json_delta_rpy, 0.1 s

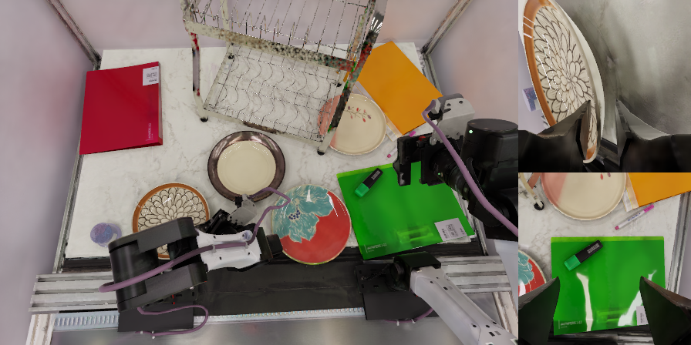R 233 -294 251, 73 0 -68, 14 -98 14, 84. L 143 196 23, 63 51 -58, -22 -60 -77, 24. Camera 7 53 815, 35 -2 -94, -4 -100 1

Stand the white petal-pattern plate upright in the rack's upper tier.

{"left": {"position": {"x": 0.1, "y": -0.5, "z": -0.8}, "rotation": {"roll": -0.4, "pitch": 0.1, "yaw": 0.3}, "grip": 0.00}}
